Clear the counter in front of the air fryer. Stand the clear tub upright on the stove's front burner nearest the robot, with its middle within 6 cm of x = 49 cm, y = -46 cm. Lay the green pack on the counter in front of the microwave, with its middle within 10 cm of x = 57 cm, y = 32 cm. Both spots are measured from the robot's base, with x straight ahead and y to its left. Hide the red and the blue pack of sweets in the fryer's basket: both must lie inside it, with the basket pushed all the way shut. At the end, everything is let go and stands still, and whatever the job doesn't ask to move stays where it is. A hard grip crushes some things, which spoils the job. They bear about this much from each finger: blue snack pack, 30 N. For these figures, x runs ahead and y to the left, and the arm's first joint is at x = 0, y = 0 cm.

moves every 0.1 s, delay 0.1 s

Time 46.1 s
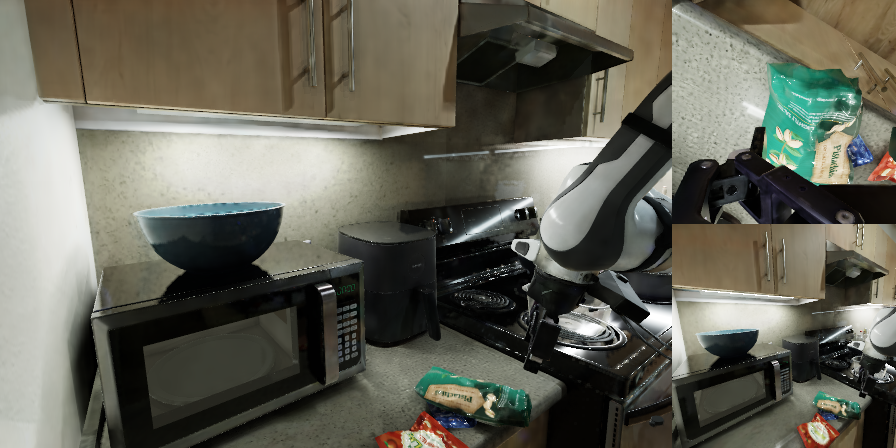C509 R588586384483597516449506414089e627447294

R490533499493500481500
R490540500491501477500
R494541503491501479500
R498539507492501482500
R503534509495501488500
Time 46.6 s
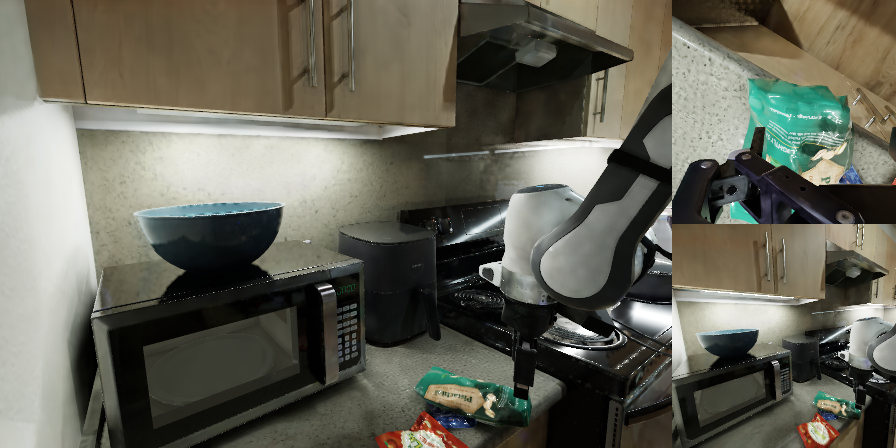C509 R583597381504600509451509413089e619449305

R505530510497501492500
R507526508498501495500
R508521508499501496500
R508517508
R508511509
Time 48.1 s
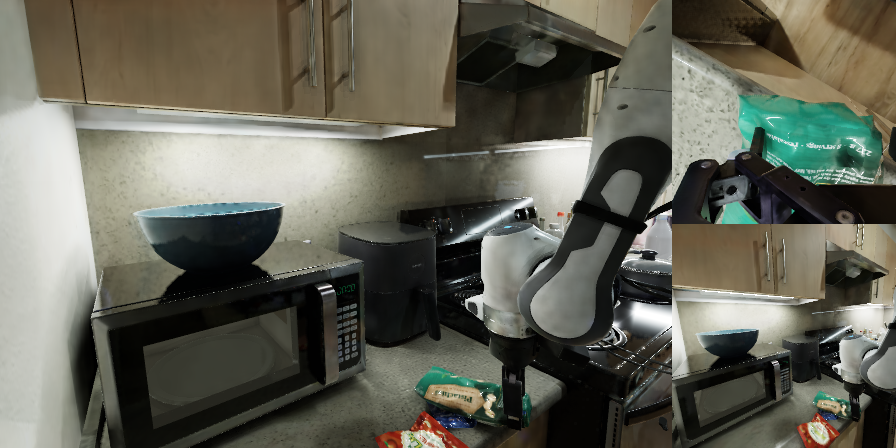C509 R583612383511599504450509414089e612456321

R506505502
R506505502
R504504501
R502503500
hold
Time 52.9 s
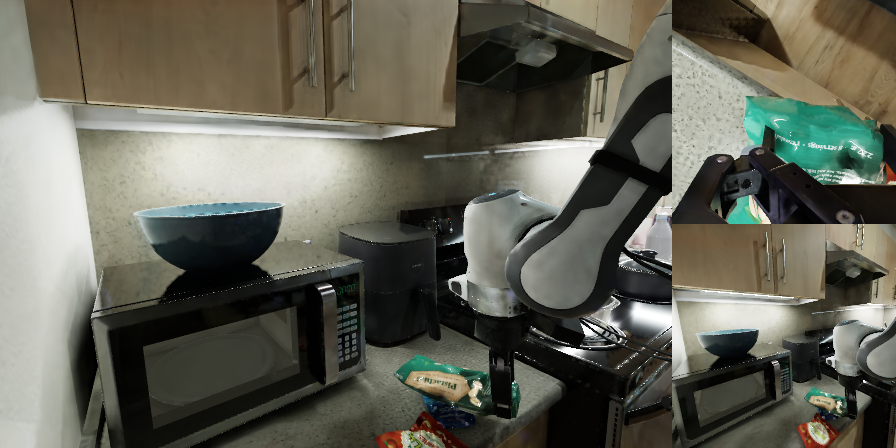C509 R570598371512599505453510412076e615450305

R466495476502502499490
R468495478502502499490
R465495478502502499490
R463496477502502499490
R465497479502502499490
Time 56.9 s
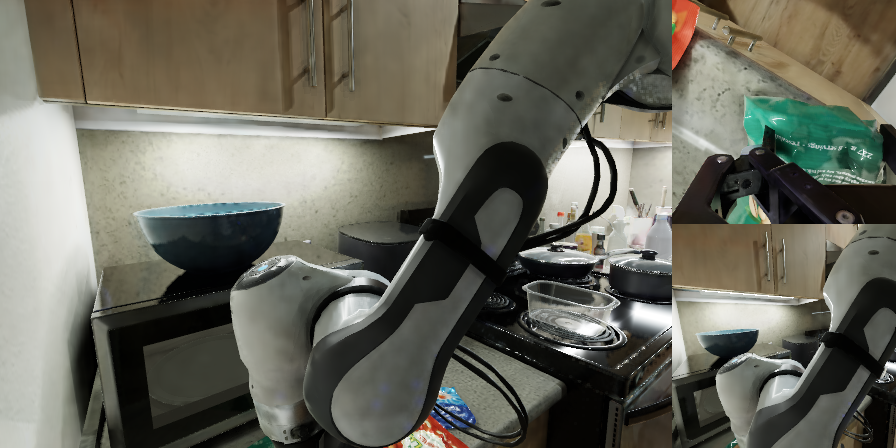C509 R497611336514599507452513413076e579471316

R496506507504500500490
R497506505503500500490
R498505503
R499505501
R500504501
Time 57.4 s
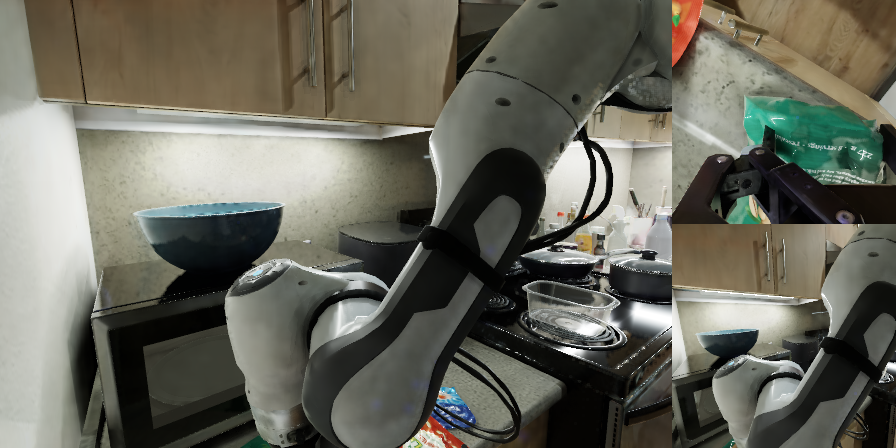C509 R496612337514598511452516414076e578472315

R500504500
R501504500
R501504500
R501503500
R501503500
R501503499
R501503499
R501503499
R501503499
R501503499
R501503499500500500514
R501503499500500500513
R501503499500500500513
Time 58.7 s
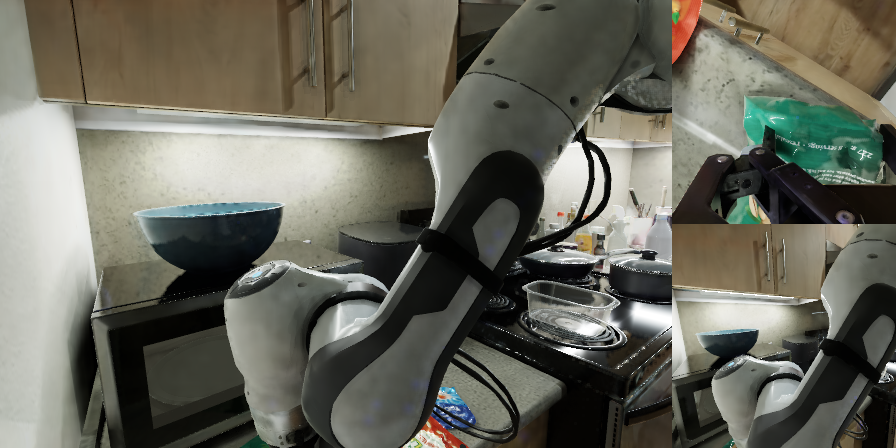C509 R496612337514598511452516414079e577472315

R501502499500500500506
R501498500
R500497499
R500497499
R500497499
R500497499
R500497499
R500497499
R500497499
R500497499
R498482498
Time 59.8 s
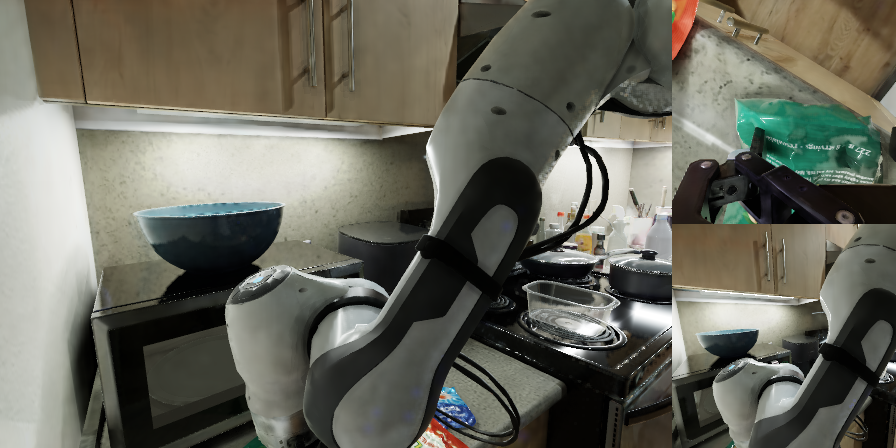C509 R496614337514598511452516414089e577473316

R497468496
R500448502500501500500
R507432507500502500500
R518439518500503501500
R529452527499503502500
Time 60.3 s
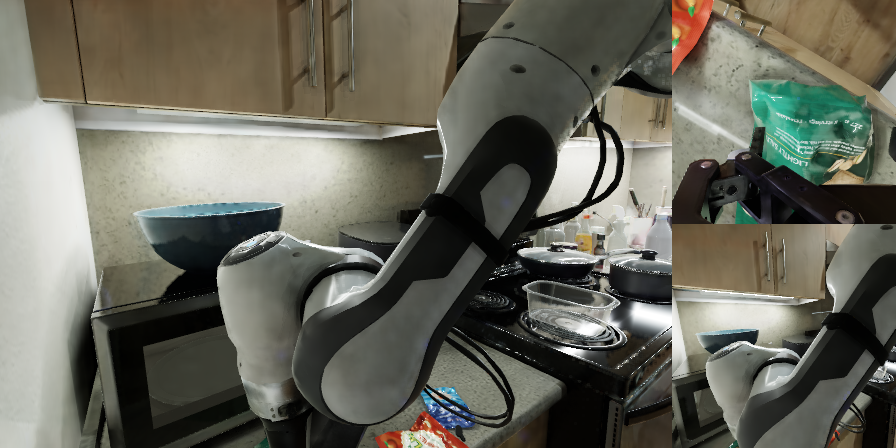C509 R494604338512598513451517415089e580469313

R539469531499504503500
R536483523498503501500
R534488523498502503500
R532489524499502504500
R534488529499503505500
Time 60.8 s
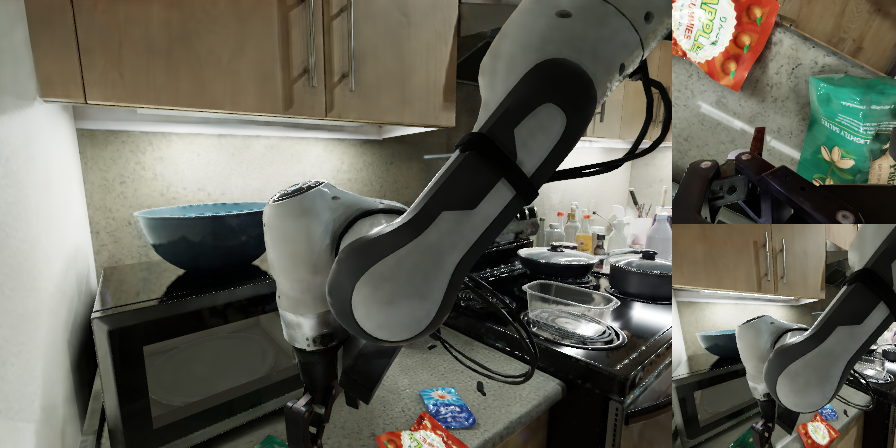C509 R502591350509599514445517418089e591461311

R529489524499502504500
R530487525500502504500
R530486526500502504500
R533485530500503505500
R528487524499502504500
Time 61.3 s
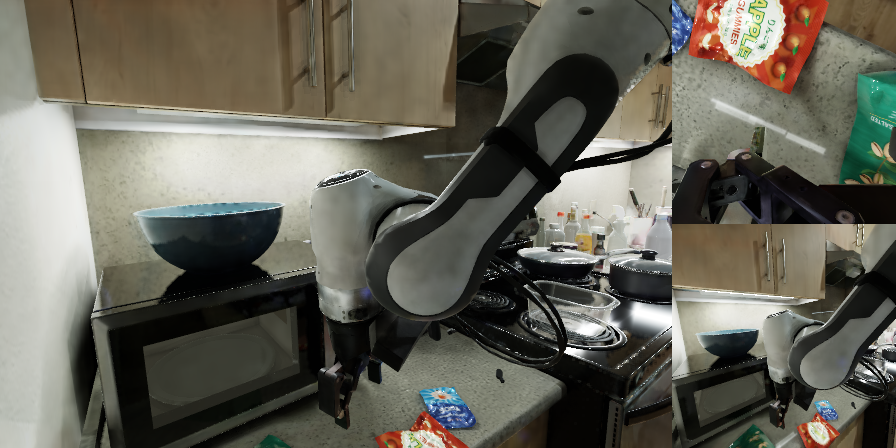C509 R511588361505599516440516421089e597457311

R530487525500502504500
R530487526500502504500
R533487530500503505500
R527489523500502504500
R528488525500502504500
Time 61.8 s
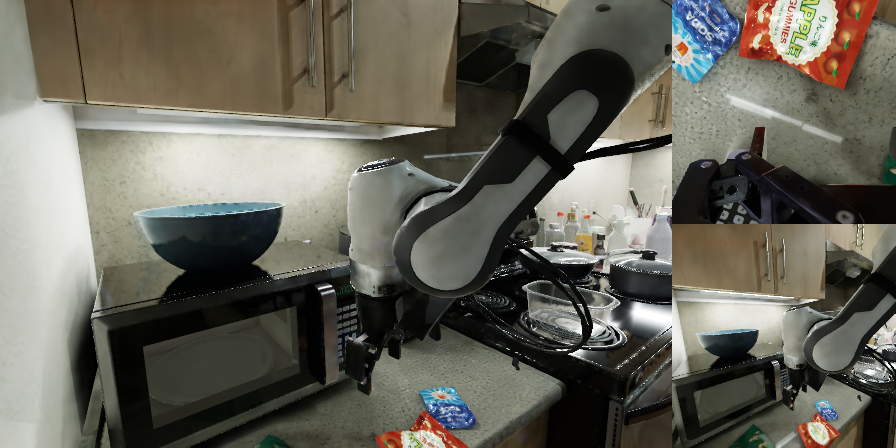C509 R521584373501598517436514425089e602455310

R529488526500502505500
R532487530500502505500
R528489524500501504500
R528488525500502504500
R528488526501502505500
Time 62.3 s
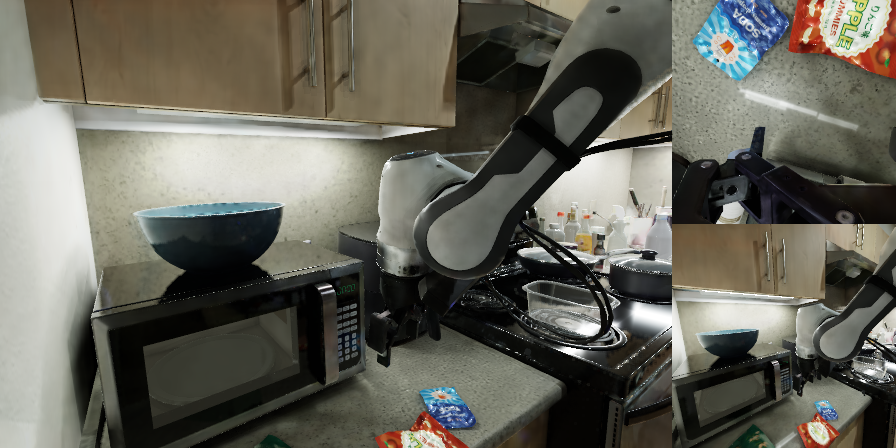C509 R530581384497598519432512428089e607453309

R531487530501503505500
R527489524501502504500
R527489525501502504500
R527488526501502505500
R530487531501502505500
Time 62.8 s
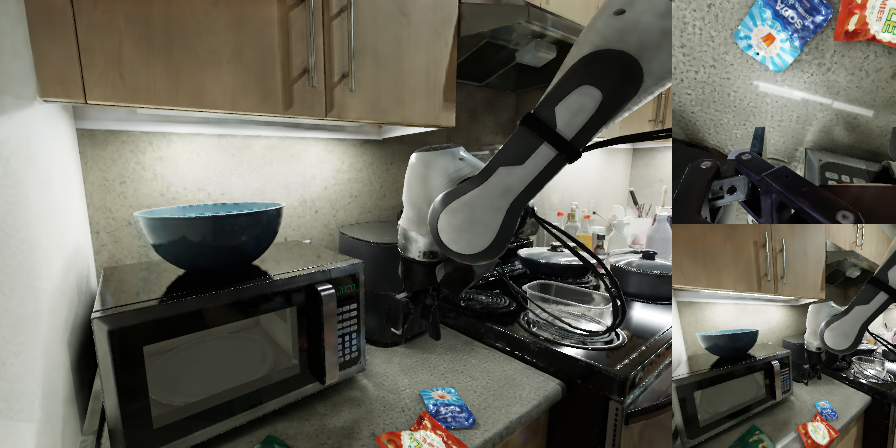C509 R538578395493597522428510432089e610452310

R526489524500501504500
R527489526501501504500
R527489528501502505500
R529487532501502505500
R525489526501502504500
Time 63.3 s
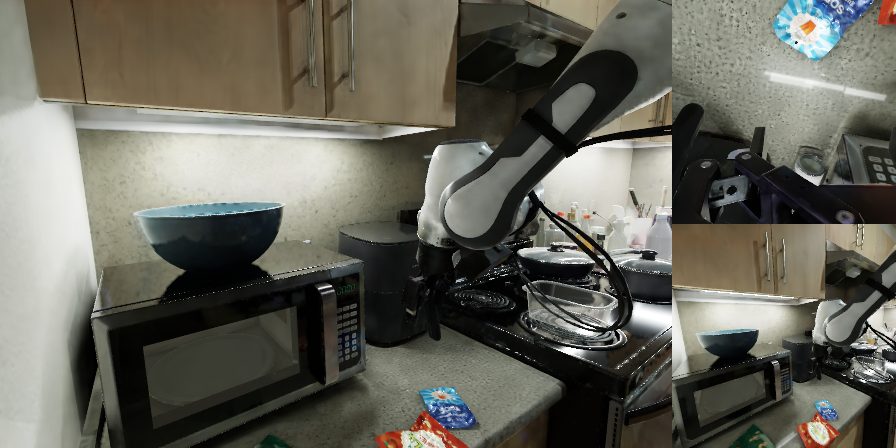C509 R547574406489597524424507435089e613452310

R524488528501502504500
R524488530501502505500
R527486535501502505500
R522489530501501504500
R523490531502501504500
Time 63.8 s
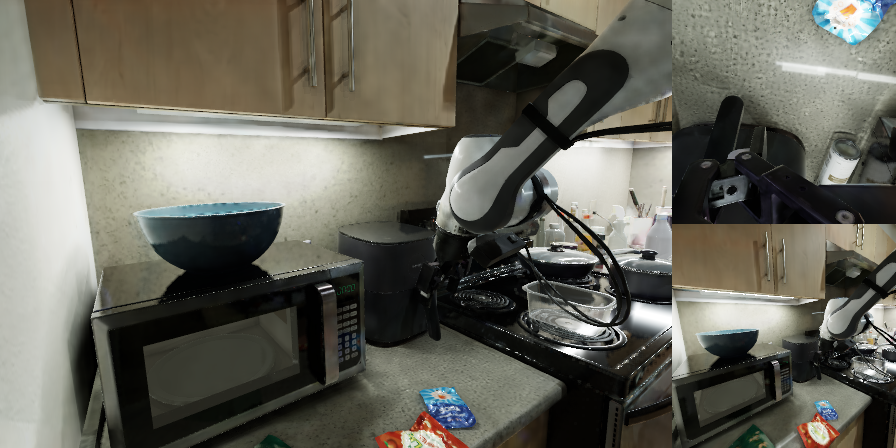C509 R557570417486596526421505439089e615452312

R523491533501502505500
R524491536501502505500
R521493533501502504500
R519495530501501503500
R515497526501501503500
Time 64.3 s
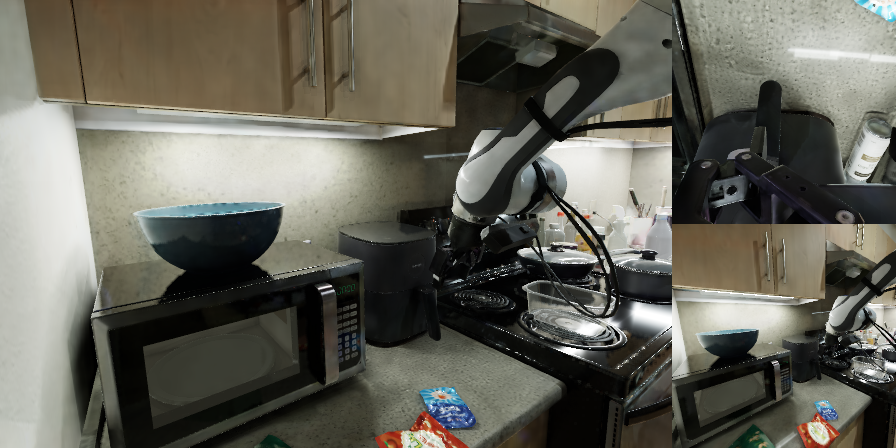C509 R566566427482594529418502443089e617452313

R513497524501500503500
R511497522
R510498520500500503500
R509499517
R508499515
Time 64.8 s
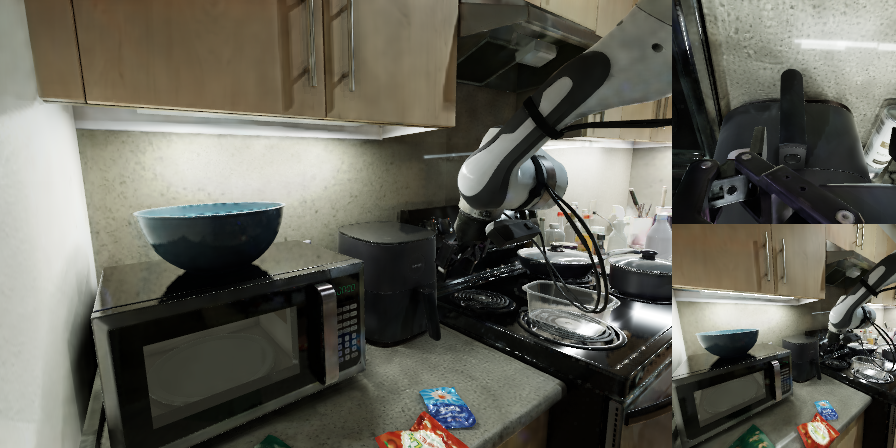C509 R571564434481593531416501445089e618453316

R507500514500499502500
R507499513
R507499513
R506500511
R505501509
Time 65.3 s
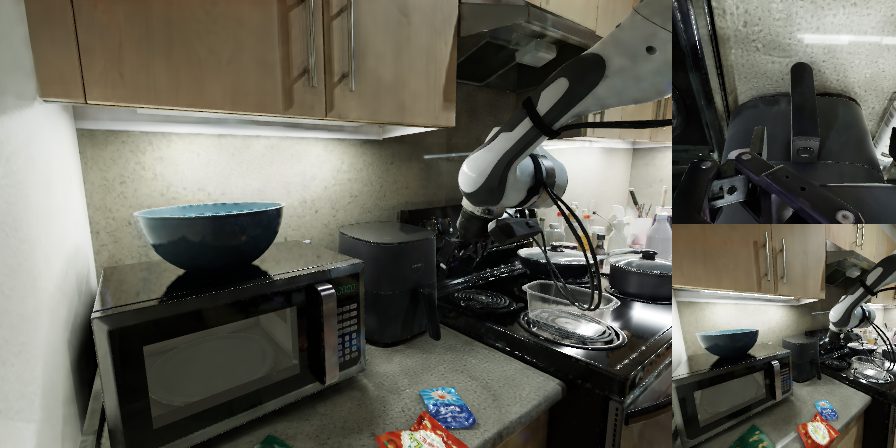C509 R573564437480593532416500446089e618453317

R503502506
R502502505
R502501505
R502501505
R502501504
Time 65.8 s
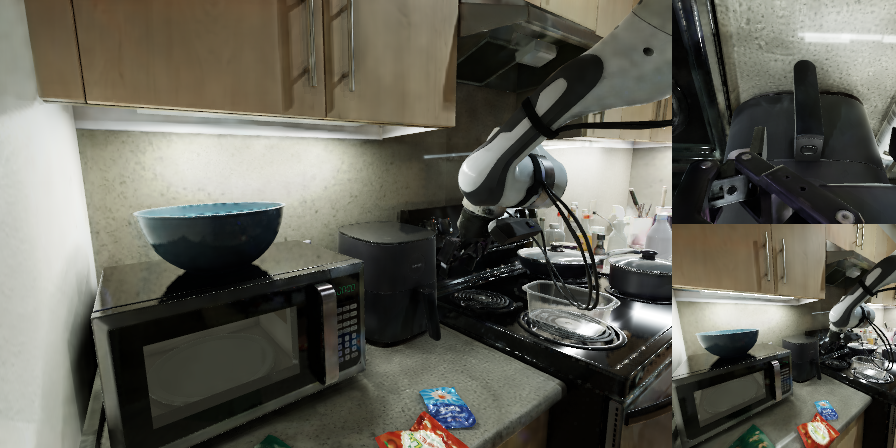C509 R573563438479593532416500446089e618454318

R501501502
hold
R498500499
R498500498
R499500498
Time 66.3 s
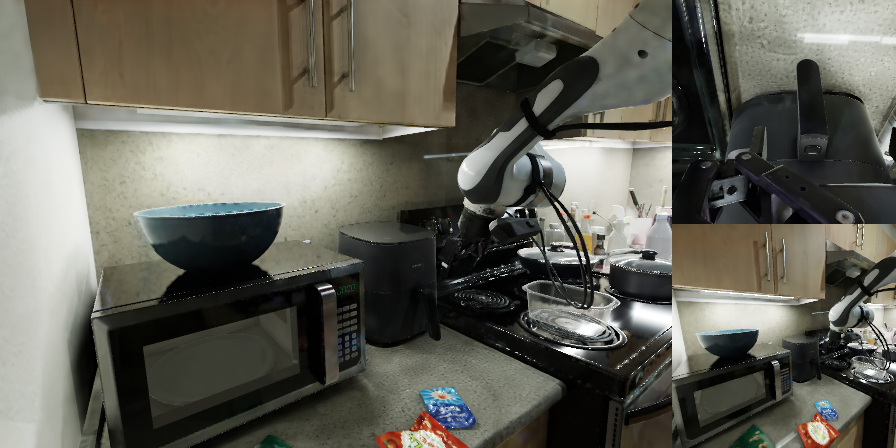C509 R574564439479593531417499445089e618454319

hold
hold
hold
R493506508498501499494
R486513517497501498494
R479520527495501497486
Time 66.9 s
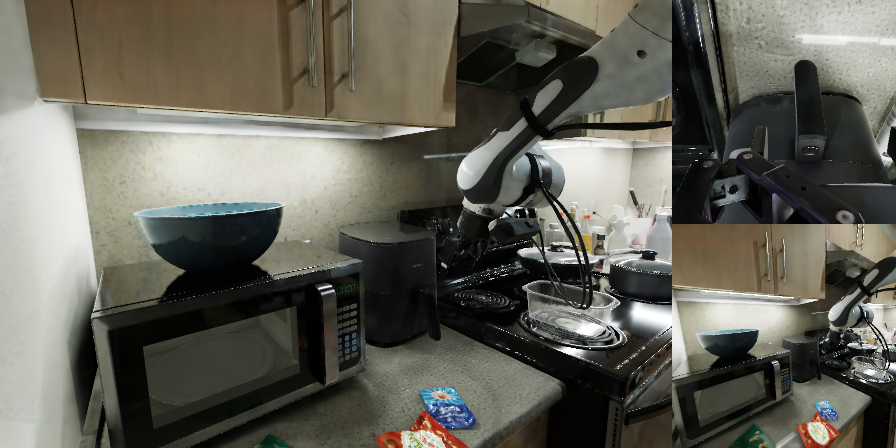C509 R573564439479593530417498445085e618455320

R475526535495502495491
R475526535495502495493
R478529534496502495496
R483530531497502496500
R489531526499502496493
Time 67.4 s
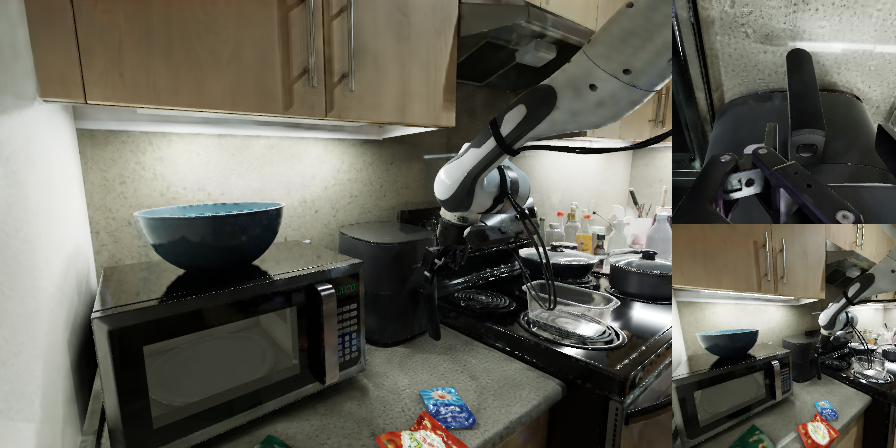C509 R565572448480595523417496445071e613462331

R492532521500502496500
R495528516501502496500
R496524514502502496500
R497518513503502497500
R498513512503502497500
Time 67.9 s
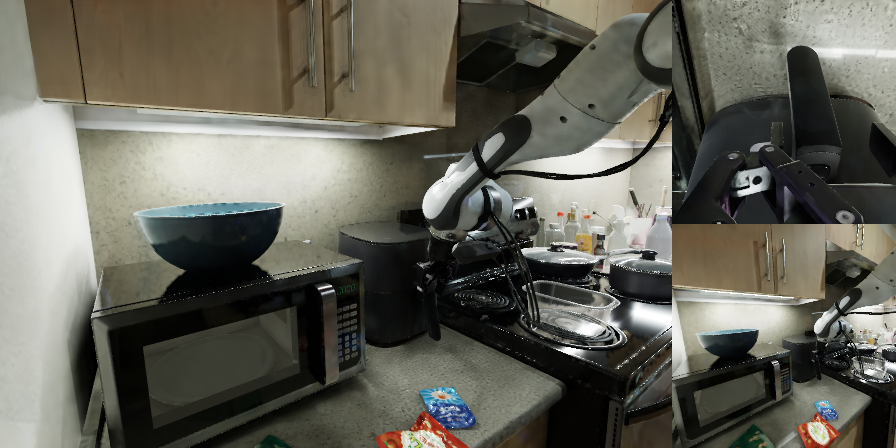C509 R562583452481596520417495445066e610469339

R499509511503502497500
R499506510504502497500
R500504509504502497500
R500503508504501497500
R500502507503501497460
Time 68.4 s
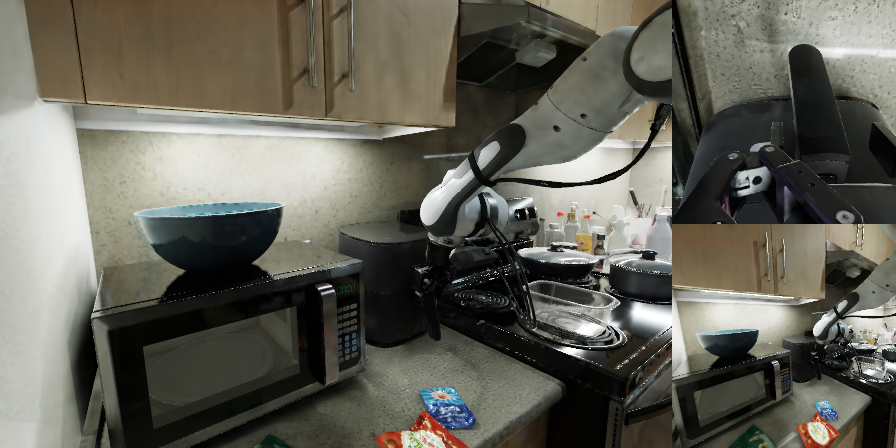C509 R561586454481596520417495445066e610472342

R500502507503501497460
R501502506503501497460
R501502506503501497460
R500502505503502498460
R497502502502501499466
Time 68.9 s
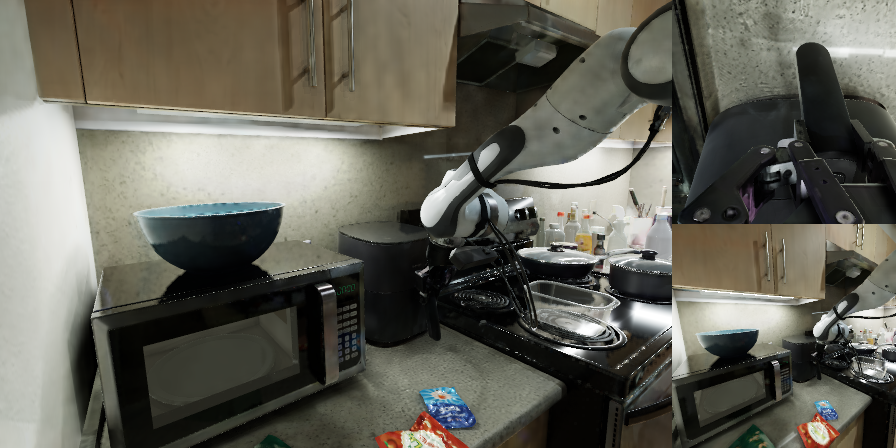C509 R562586455483596521416497445035e609472342

R503502492502501499466
R510502481502501500466
R518503469
R527503456
R531503449
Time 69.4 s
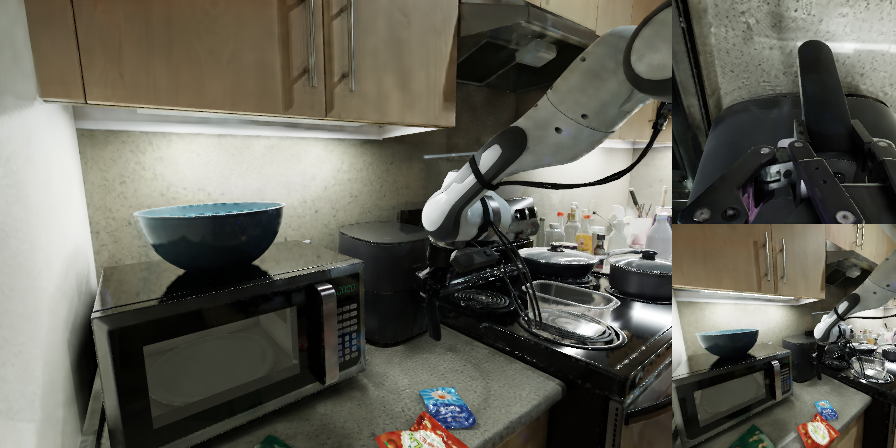C509 R563586454483596524416499446035e609470340

R536503442
R538503438497500499490
R540503436497500499490
R540503434
R541502434
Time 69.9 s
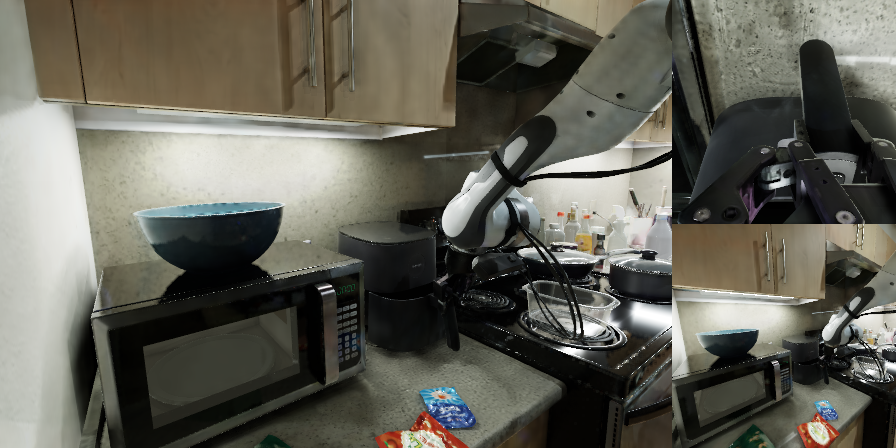C509 R571587441485596525415500447035e613463332

R541502434
R532502447
R532502447
R533501446
R533501446
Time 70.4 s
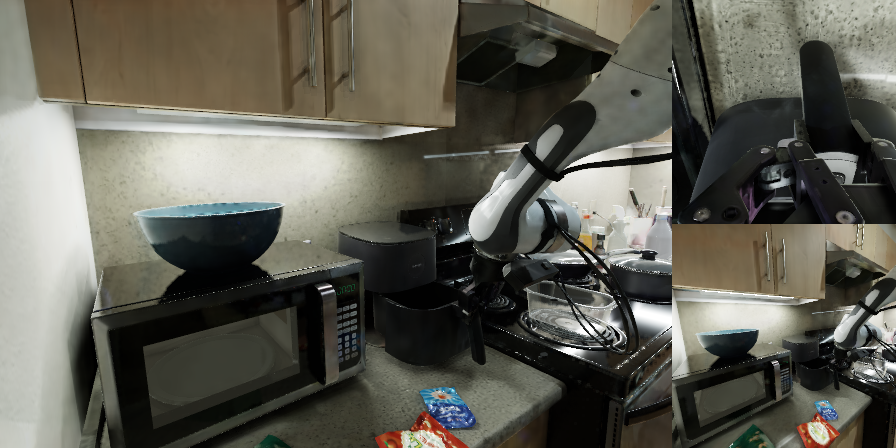C509 R580587428485596525415501447035e616457324

R534501445
R534501446
R529500454
R524500462
R520500469
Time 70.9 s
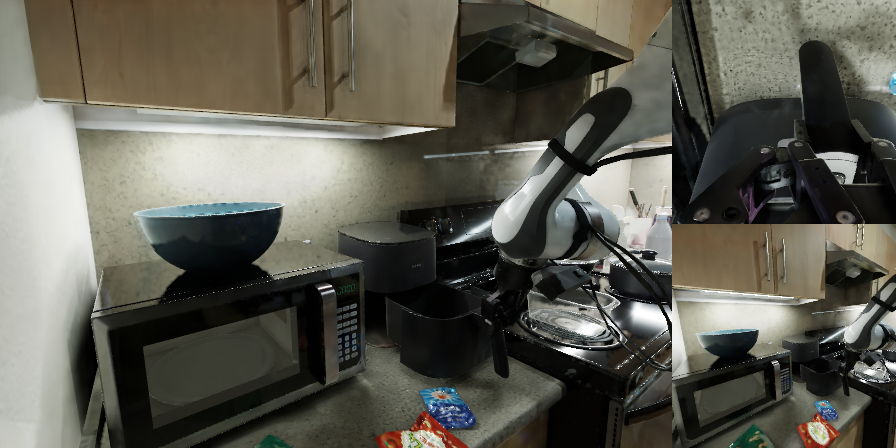C509 R588587415485596524415500447035e620452315

R513500481
R507500490
R504500495
R502500498
R500500501
R498500503
R497500506
R495500508
R495500509
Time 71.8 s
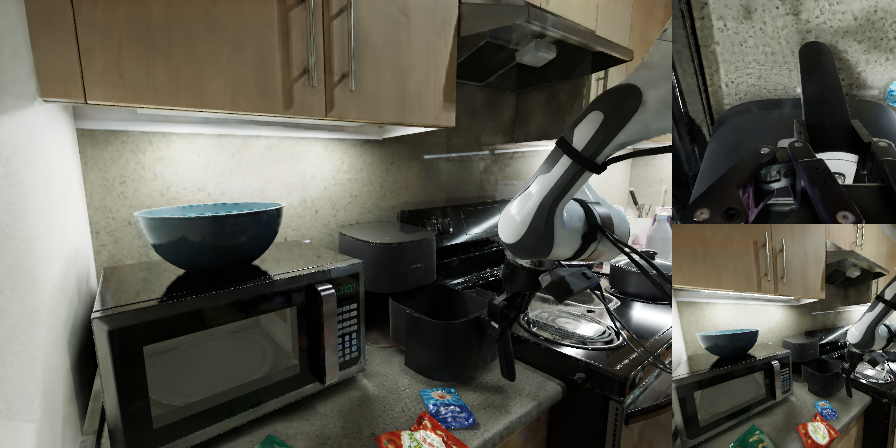C509 R589587413485596524415500447035e620452313

R496500507
R497500505
R498500503
R499500502
hold
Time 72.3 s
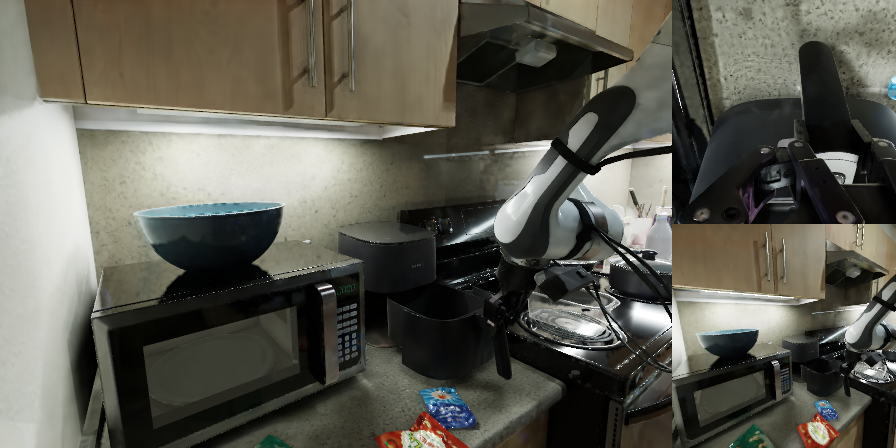C509 R588587414485596524415500447035e620452315

hold
hold
hold
hold
hold
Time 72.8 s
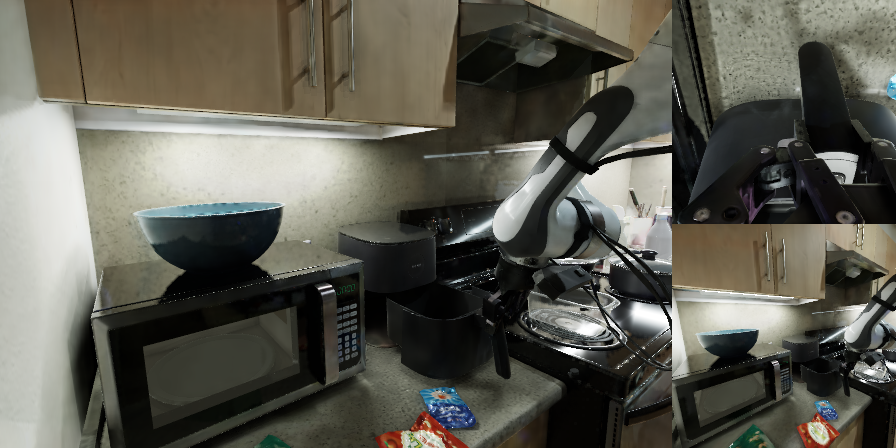C509 R587587415485596523416499446035e620452315

R501500500500499500527
R501500500500499500527
R501500500500499500527
R501500499500499500519
R501500497500500500510
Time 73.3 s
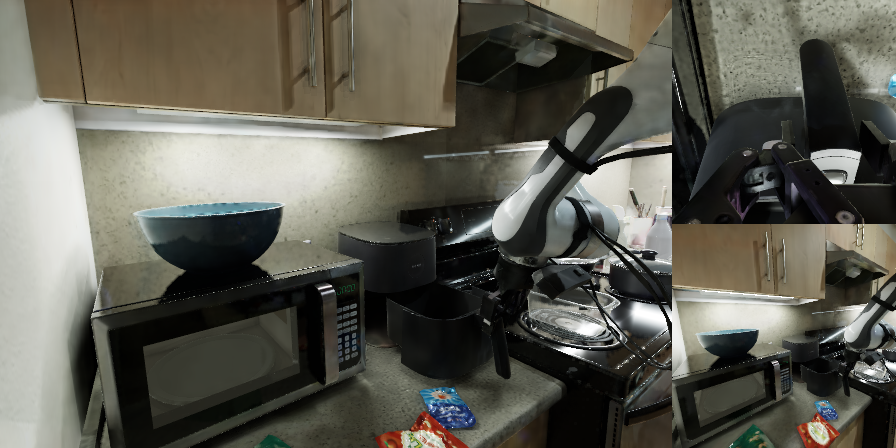C509 R587587415484596523416499446057e620452315

R501500497
R501500497
R501500497
R501500497
R501500497
R501500497
R500499498
R500498499
R500497499
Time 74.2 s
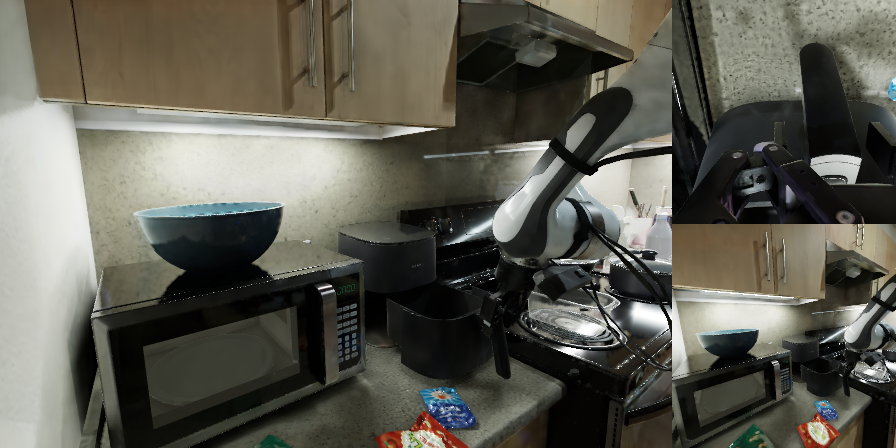C509 R588588415485596522416499446062e620452315

R502484496
R504470493
R493458481500500501506
R482451470500500500506
R470463465500501500513
R461478463500501499508
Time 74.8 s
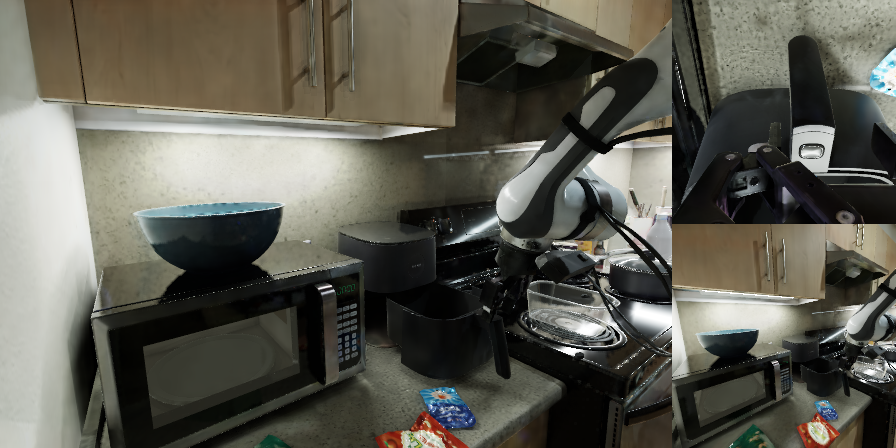C509 R585577412483596523416498445069e622449307

R459492465500501499506
R471500476
R473506480500501499510
R471509482500502499510
R465511480501502499508
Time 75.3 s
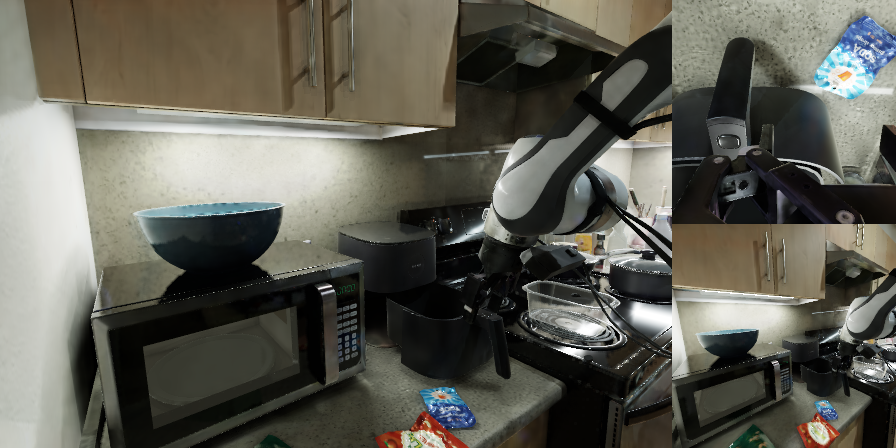C509 R572574400484596522417498445083e621448298

R470509486
R472516489499508500500
R475523491497514499500
R477532494495519498500
R476537495494523498500
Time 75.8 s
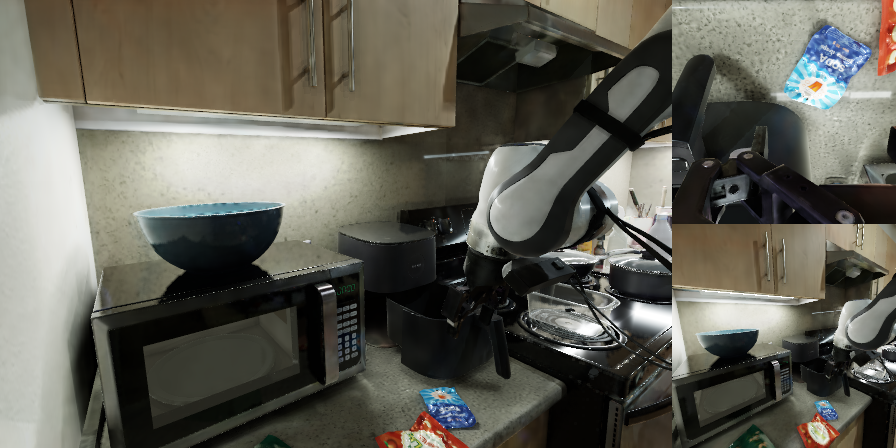C509 R563579393487597521412499452087e619448300

R478539500494523498500
R480537503494521499500
R484533504494518499500
R487524506496513499500
R490520506497511498500
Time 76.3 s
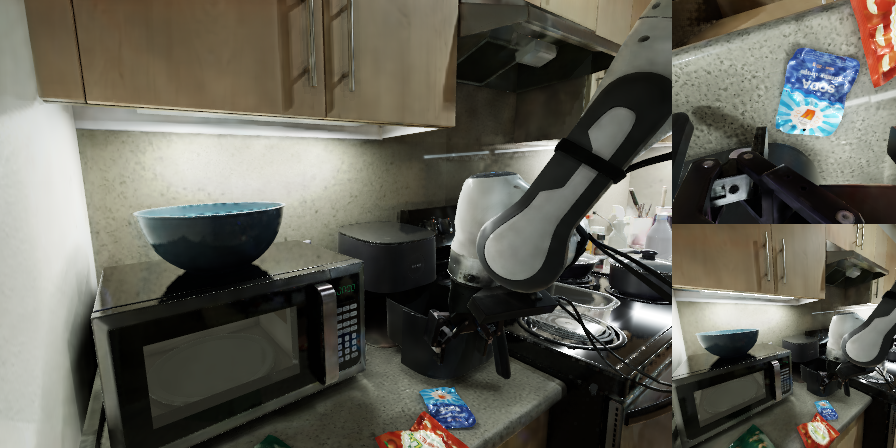C509 R558590390493599515403497475087e615451310

R492517506497510498500
R493516505497509498500
R494515505498508498500
R494514505498507498500
R494514505498507497500
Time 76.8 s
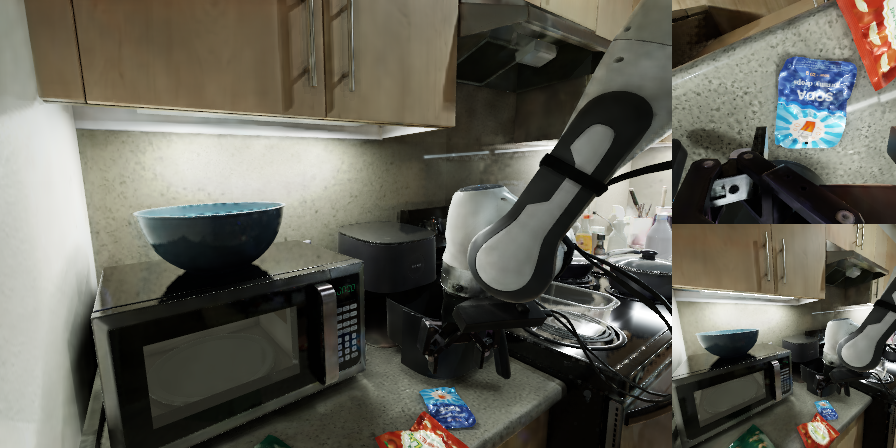C509 R557595390495599512401497486087e613453315

R494514505498507497500
R494513505499506497500
R495511505499504498500
R496508505499503498500
R497506506
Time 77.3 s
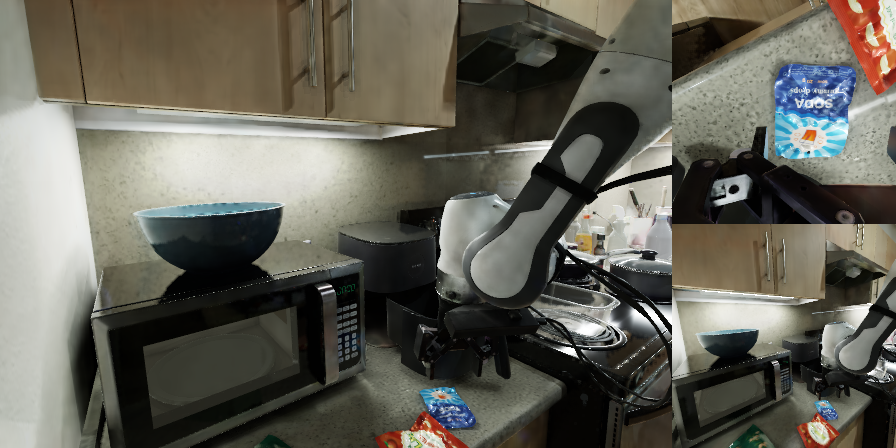C509 R556599389497599511400498491087e611455317

R497504506
R497504505
R497504505
R498504504
R498503503
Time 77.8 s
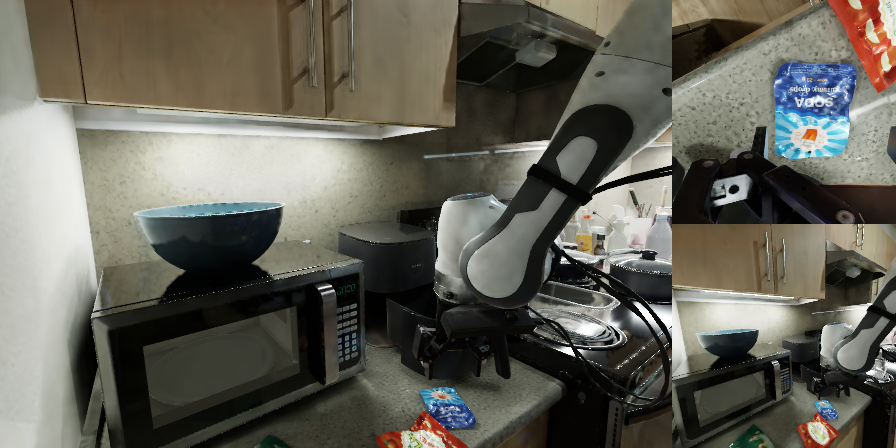C509 R555599390498599510400498493087e610455318

R499502502
hold
hold
hold
hold
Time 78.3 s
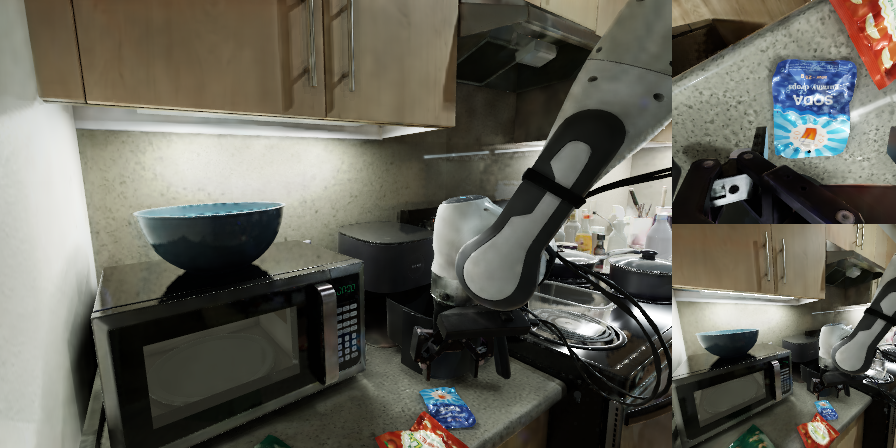C509 R555600391499599510400499493087e609457320

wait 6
R501508502498500500500
R501518505495500500500
R500527507492500500500
R499534510490500500500
R497533510491500501500
R496530509494500502500
R495527506496499502500
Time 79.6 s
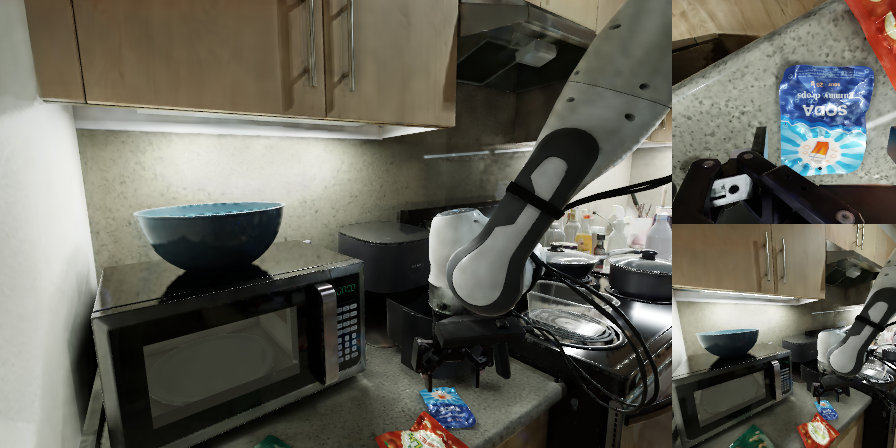C509 R556607392501600504400501494087e608460325

R495524504497499502500
R495521504498499503500
R495519505
R496517506500499503500
R496516506
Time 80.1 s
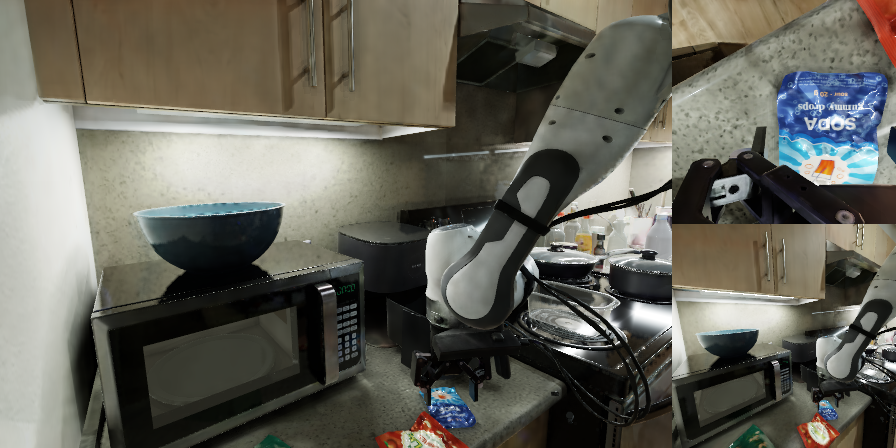C509 R556615392501600500400501494087e606464331

R496515505
R495515505
R495514505
R495511505
R495508505
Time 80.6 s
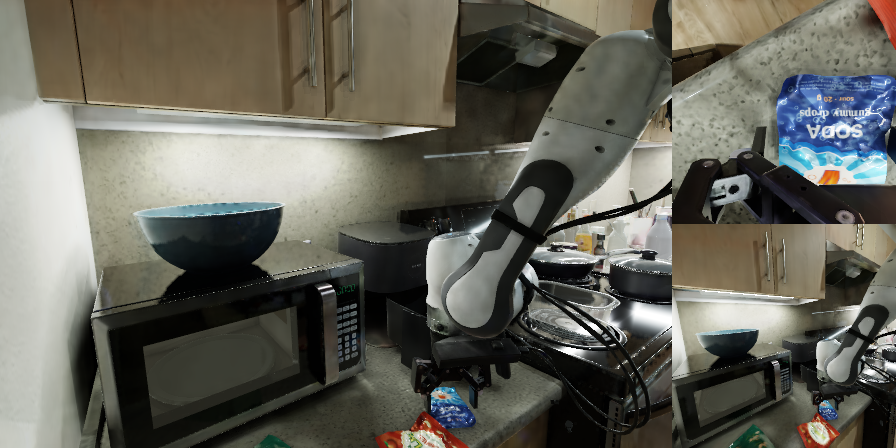C509 R556618392501600499400501495087e605466334

R496506505
R496505505
R497505504
R498504502
R499502501
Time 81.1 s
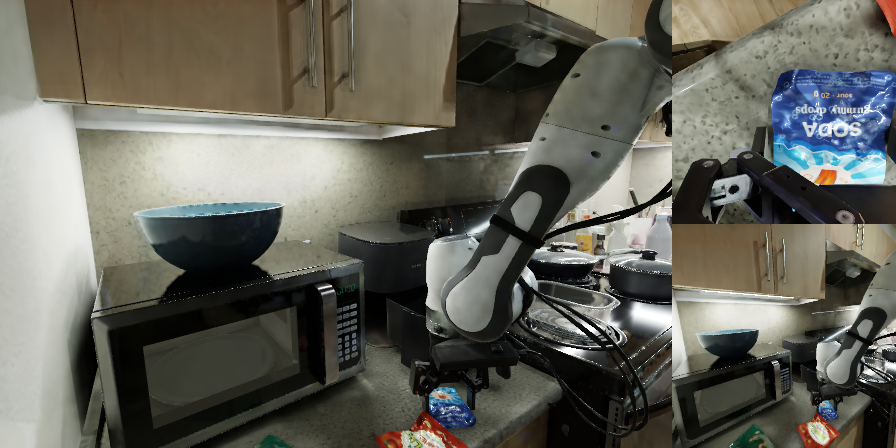C509 R555620393500600500400500494087e604468335

hold
hold
hold
hold
hold
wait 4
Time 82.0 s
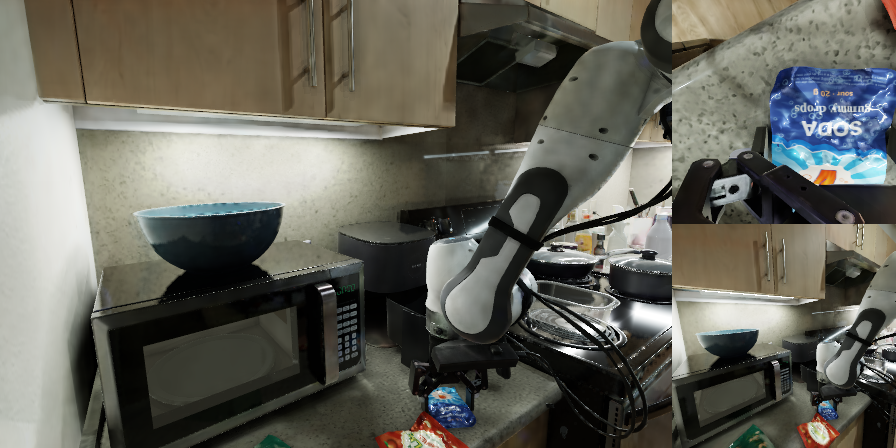C509 R555620394499600500400499493087e604468335

hold
R500499499500500500490
R500499499500500500491
R500498499500500500493
R500500500
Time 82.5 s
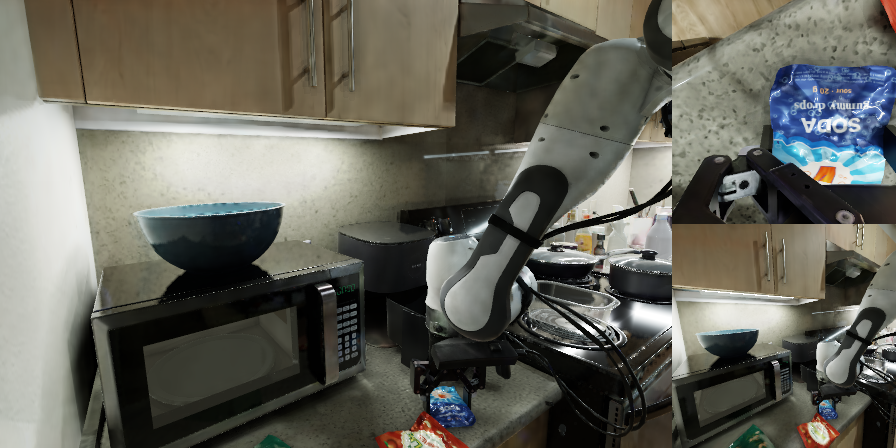C509 R555619394499600501400499494078e604468335

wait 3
R500494500
R500488500
R500475498
R501463494
R502453491
R503447488
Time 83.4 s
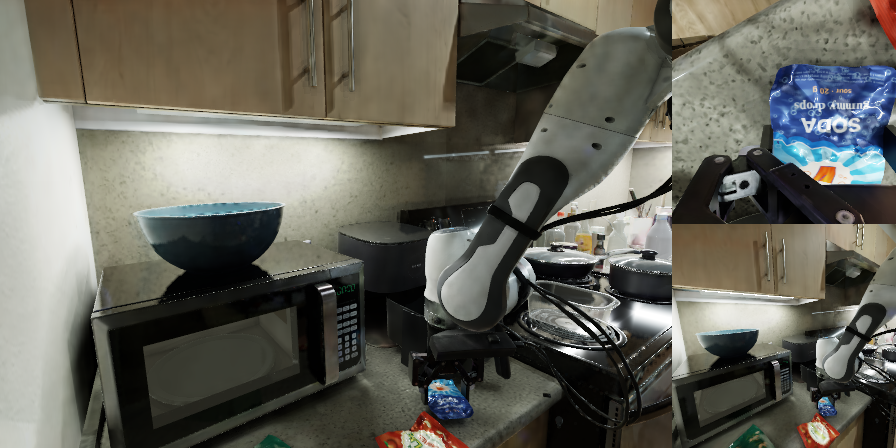C509 R554614395498600501400498494078e605465332

R506460487
R508475488
R509489489
R509497491
R507499493
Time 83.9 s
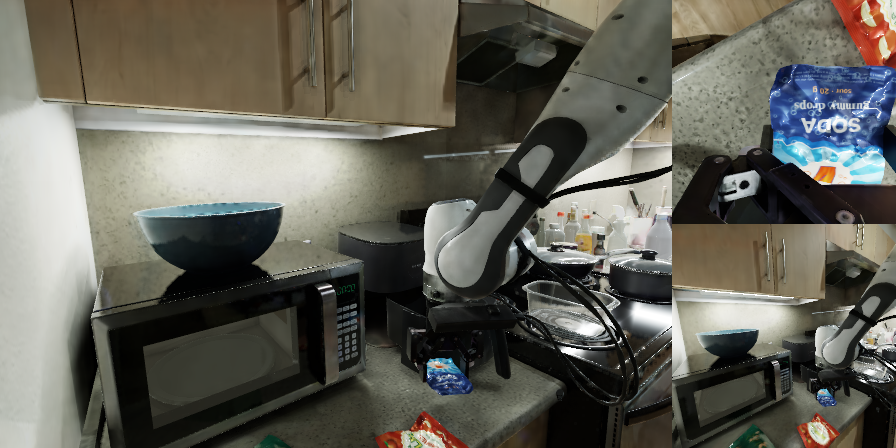C509 R553603394498600501400498493078e608459325

R506498494
R505497496
R503497497
R502497498
R500498499
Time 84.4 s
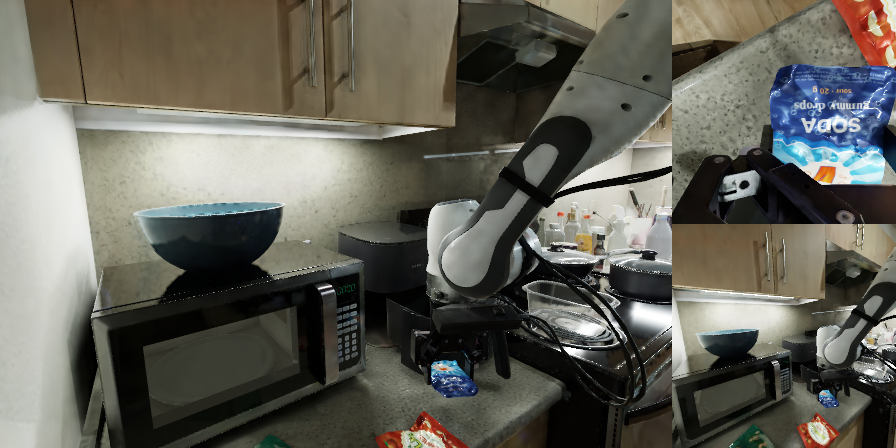C509 R555603392499600500400499494078e609459324

hold
hold
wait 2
R500486500
R500472500
R499453499
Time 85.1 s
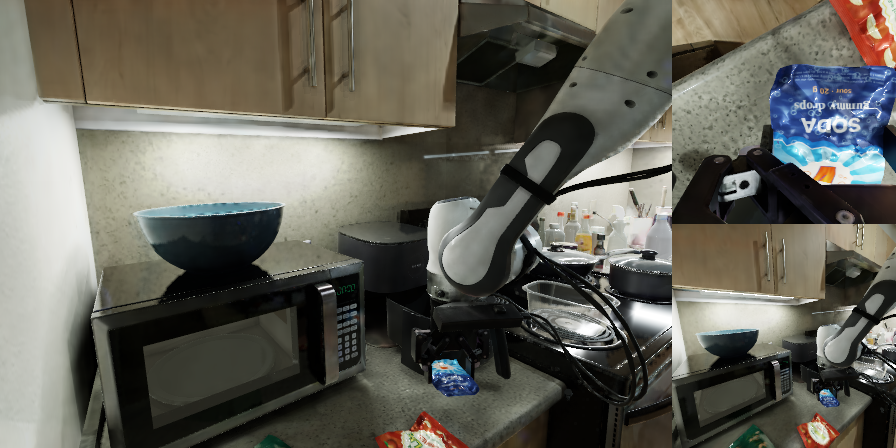C509 R555601392499600500400499494078e610458323

R499439499
R500432503
R502431508
R505446521502495501500
R507461533502491501500
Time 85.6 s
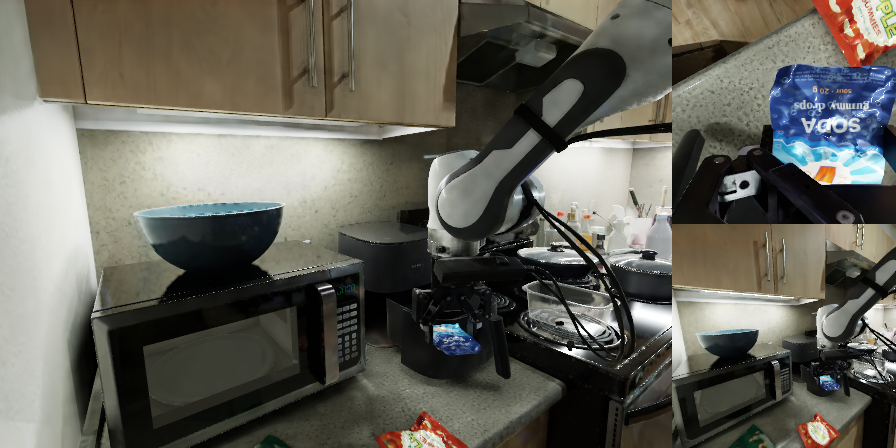C509 R556580393499600500400499493078e614452311

R507477535502490501500
R508490542501489501500
R508498547501488501500
R507503548501489501500
R507506552501489501500
